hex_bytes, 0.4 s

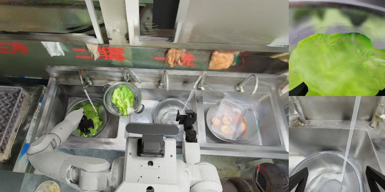R 287 1236 470, -1 38 93, 100 0 1, 87. L -442 1506 405, 13 93 -35, -92 -3 -40, 64. Camera 1310, 0 90 43, 100 0 0

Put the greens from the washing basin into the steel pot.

6A760391FB695496A333A98B7D83EC7958146A2BD1
